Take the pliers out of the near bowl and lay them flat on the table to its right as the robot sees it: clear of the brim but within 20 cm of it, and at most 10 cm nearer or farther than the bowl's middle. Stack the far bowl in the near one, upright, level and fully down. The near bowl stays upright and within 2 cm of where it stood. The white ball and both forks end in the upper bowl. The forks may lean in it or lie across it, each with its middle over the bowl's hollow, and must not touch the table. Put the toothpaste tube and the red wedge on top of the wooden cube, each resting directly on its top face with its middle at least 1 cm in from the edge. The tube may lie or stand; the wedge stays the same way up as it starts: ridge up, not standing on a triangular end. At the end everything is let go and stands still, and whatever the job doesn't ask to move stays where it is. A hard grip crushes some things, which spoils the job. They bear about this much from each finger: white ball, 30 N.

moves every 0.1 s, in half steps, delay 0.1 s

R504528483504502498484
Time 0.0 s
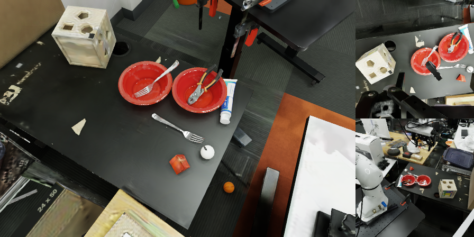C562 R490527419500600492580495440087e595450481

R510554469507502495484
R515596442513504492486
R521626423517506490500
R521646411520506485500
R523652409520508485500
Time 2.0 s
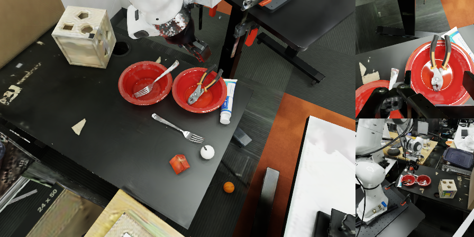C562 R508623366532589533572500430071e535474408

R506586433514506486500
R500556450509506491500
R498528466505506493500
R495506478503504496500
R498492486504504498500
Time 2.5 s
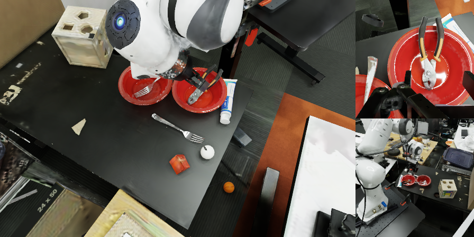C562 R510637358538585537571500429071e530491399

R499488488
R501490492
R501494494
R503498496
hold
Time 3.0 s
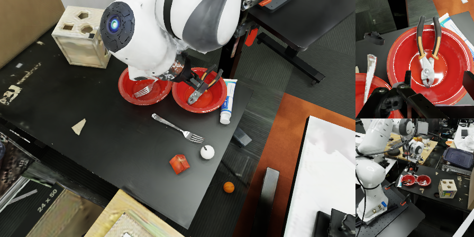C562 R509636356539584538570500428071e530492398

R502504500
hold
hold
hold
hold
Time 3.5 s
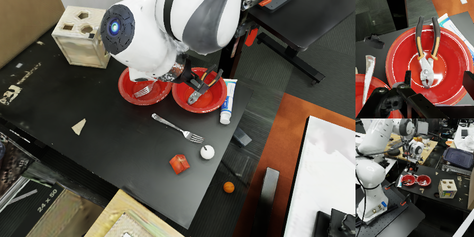C562 R510637356539584538569500428071e530493398

hold
R512524513
R523548523
R525556527
R532570532
R532570532
R530564531
R521544522
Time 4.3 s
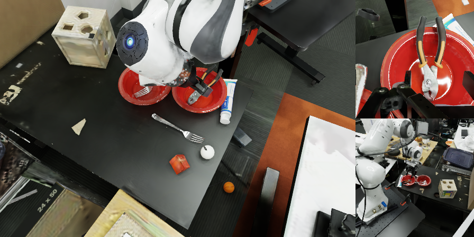C562 R515648361540583539569501428071e529497396

R518536518
R516530516
R516528514
R516526514
R514522512
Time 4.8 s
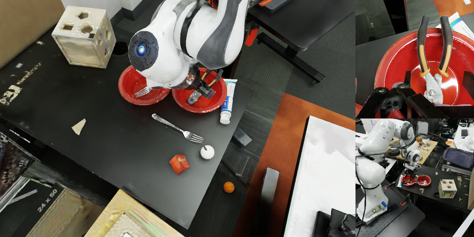C562 R517654364540583539569501428071e528500395

R512520513
R511518511
R511518511
R511518511
R509514509
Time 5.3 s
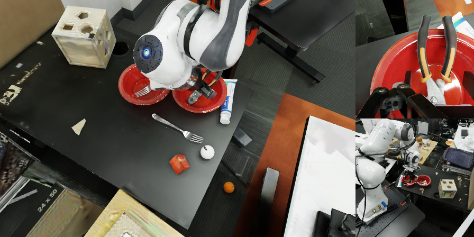C562 R519657365540583539569501428071e528502394

R507508507
R505504505
R504502503
R504502503
R504502503
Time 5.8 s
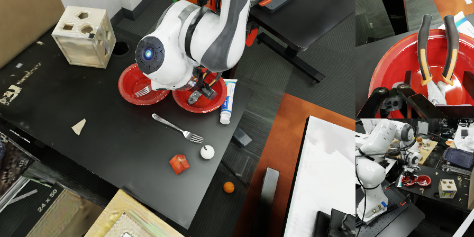C562 R519658366540583539569501428071e528503394

R504500503
R502496504
R500494502
R500492502
R498492500
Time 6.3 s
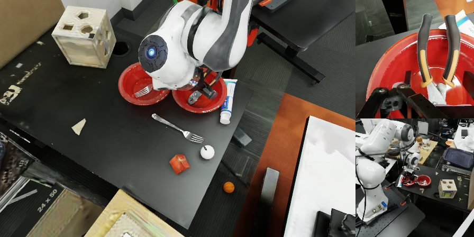C562 R520660366539584538569501428071e528503394

R498492500
R498494500
hold
hold
hold
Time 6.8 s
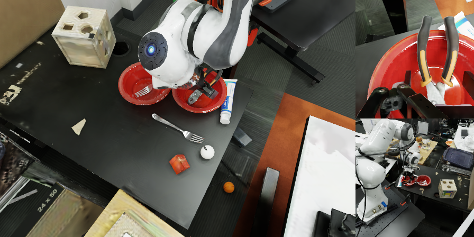C562 R520658366539584538570500428071e528502395

hold
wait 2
R500502500500500498460
R500502500500500498460
R498502502500500498460
R498502502500500500460
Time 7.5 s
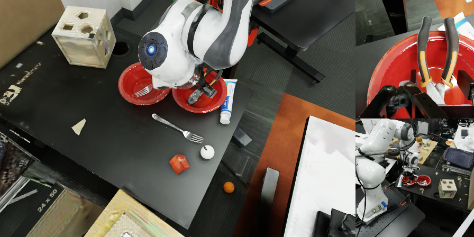C562 R520658366539584538570500428053e528502395

R498502502500500500460
R500502500500500500460
R500502500500500500460
R500502500500500500460
hold
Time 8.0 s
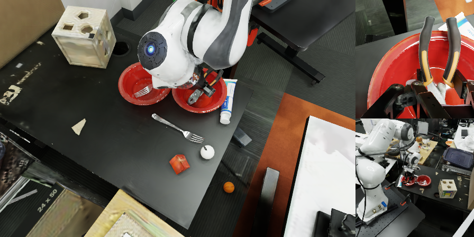C562 R520658366539584538570500428044e528500395

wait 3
R498454502
R497408504
R484384516498508502490
R473374527498518502490
R469394540497532506490
R468418548495544509490
R466446554495550511490
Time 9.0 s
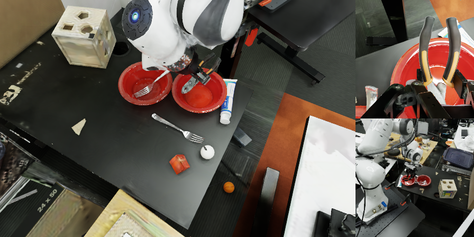C562 R514644369541585532563499422044e528490401

R464464555494552513490
R460472553496554515490
R458474551496554517490
R455472548496554519490
R455470546498554518490
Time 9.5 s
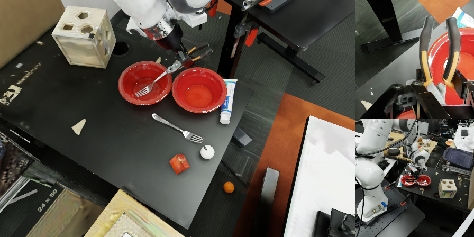C562 R505641379543589515534499406044e525481410

R453470546498554518490
R453470546500554518490
R451470546500554518490
R451472544502556516490
R453476542502556516490
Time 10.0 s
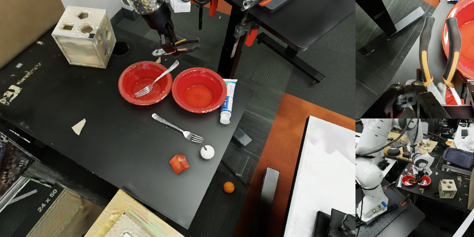C562 R494639390535594499498500400044e523477418

R454478540502554516490
R456484538504554518490
R460490535506554517490
R463496531506554515490
R465500528506554515490
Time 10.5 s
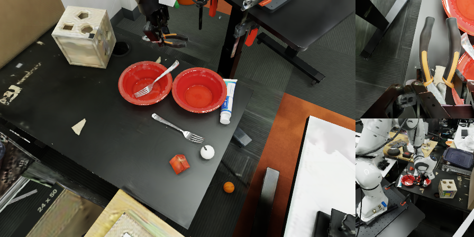C562 R486639398525596492468501405044e521475421

R461514529506550513490
R457530531505546511490
R461556527505532507490
R466578520503520506490
R467590510500510504490
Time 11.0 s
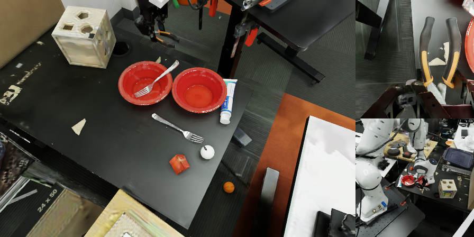C562 R481643406517598490445501417044e518478423

R470578500500506504490
R473574491
R474564485
R478556483
R480548482
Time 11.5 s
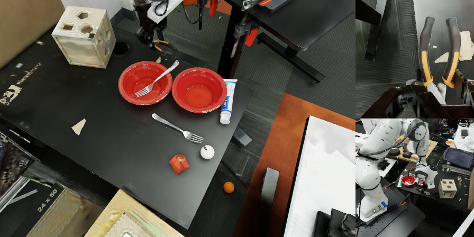C562 R479657408516598492442503419044e510490422

R480540486
R482534486
R482528488
R482526488
R482524488
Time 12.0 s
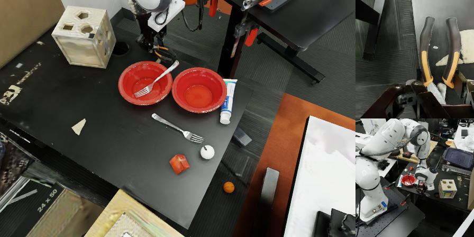C562 R479663408516598491442503419044e508495422

R484524488
R484518488
R486514488
R484508488
R484504488
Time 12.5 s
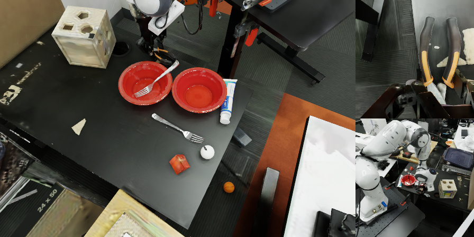C562 R478666408516598491442502419044e507498422

R486502488
R486502488
R489504489
R493504495
R496504498
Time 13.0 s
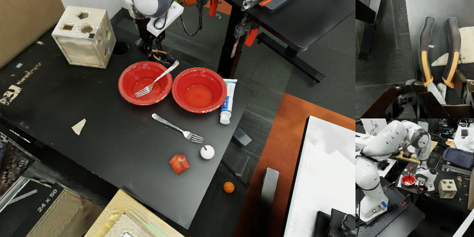C562 R477666406515598490442501419044e506498422

hold
hold
hold
R502500500500500498524
R502500500500500498524
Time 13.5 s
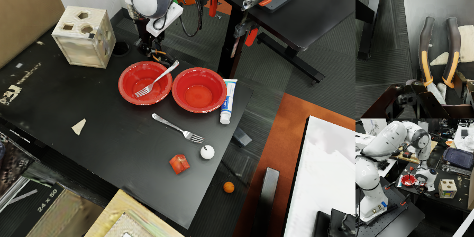C562 R476666406514598490441500419044e506499422

R502500500500500498524
R502500500500500498517
R502500500500500498508
hold
hold
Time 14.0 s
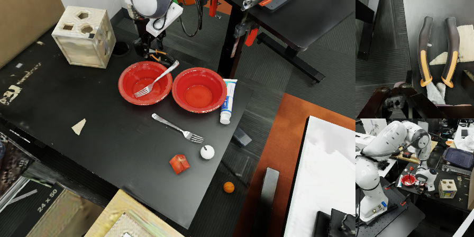C562 R476666406514598490441500419068e506499422

hold
hold
hold
hold
hold
R495468505
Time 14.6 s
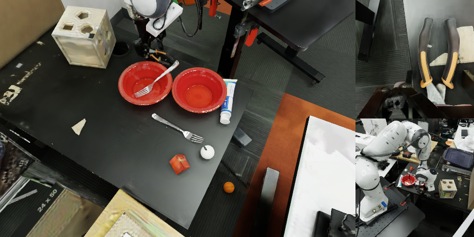C562 R476666406515598490441501419068e506498422

R491436507
R480410500495486507486
R477392495492474513486
R480396488484456518488
R484408488480446521500
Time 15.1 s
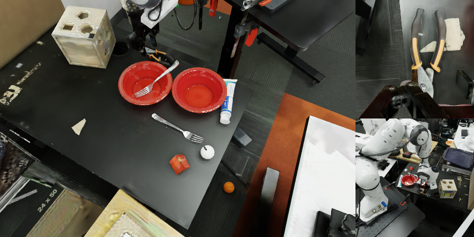C562 R471658405512599488447496415054e507493425

R482420488475438523500
R479430490473436523500
R475434491470434522500
R473436489470434520500
R474440485470436518500
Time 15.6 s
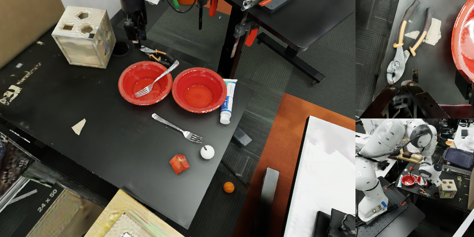C562 R465646401507596473484475405054e506485440

R479442480469438514500
R481446478473444509500
R481450478475448507500
R483456478478454505500
R483462480480460504500
